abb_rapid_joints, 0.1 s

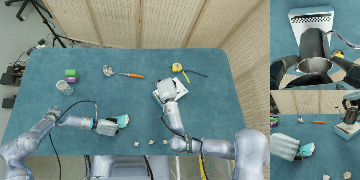R joints 56 -82 19 -103 -22 74 -91, 498 -200 161, 28 -36 -89, 85 53 5, 61, tips -7 89 121, -25 143 138, -26 77 91, -40 74 78, -56 68 70. L joints -61 -100 17 -32 136 78 6, 332 95 13, 29 -8 -95, -42 -91 -5, 28, tips -5 94 114, 15 127 141, 25 76 97, 36 77 77, 51 74 68. Camera 221 -25 869, 36 -1 -93, 1 -100 1
T_ROB_R: MoveAbsJ [56.0,-82.2,19.2,-102.9,-22.2,74.3,-91.1], vmax, fine, tool0;
T_ROB_R: g_MoveTo 61.4;
T_ROB_R: Set_thumb [-6.8,88.6,121.0];
T_ROB_R: Set_index [-24.5,143.0,137.7];
T_ROB_R: Set_middle [-25.7,76.7,90.6];
T_ROB_R: Set_ring [-40.2,73.6,77.6];
T_ROB_R: Set_little [-55.7,67.9,70.2];
T_ROB_L: MoveAbsJ [-61.4,-99.8,17.1,-31.8,135.6,77.7,6.0], vmax, fine, tool0;
T_ROB_L: g_MoveTo 28.1;
T_ROB_L: Set_thumb [-4.5,94.4,114.3];
T_ROB_L: Set_index [15.1,126.5,141.3];
T_ROB_L: Set_middle [24.9,75.8,97.5];
T_ROB_L: Set_ring [35.6,77.1,77.1];
T_ROB_L: Set_little [50.8,74.0,67.5];

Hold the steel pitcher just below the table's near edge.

T_ROB_R: g_MoveTo 15.6;
T_ROB_R: Set_thumb [-6.9,88.6,121.1];
T_ROB_R: Set_index [-24.5,142.9,137.7];
T_ROB_L: MoveAbsJ [-61.5,-99.8,17.3,-32.2,135.6,76.8,6.0], vmax, fine, tool0;
T_ROB_L: g_MoveTo 26.1;
T_ROB_L: Set_thumb [-4.5,94.3,114.4];
T_ROB_L: Set_index [15.1,126.6,141.4];
